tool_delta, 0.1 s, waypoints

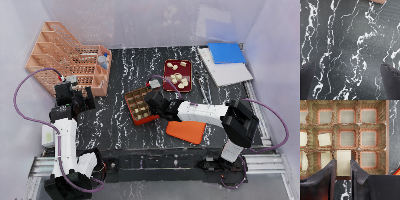R -13 857 465, -30 65 69, 93 5 36, 19. L -347 777 434, -18 71 68, 97 0 25, 92. Camera 954, -3 86 51, 100 3 0

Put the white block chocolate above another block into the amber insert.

R486501513500499500493 L499500500500500500500
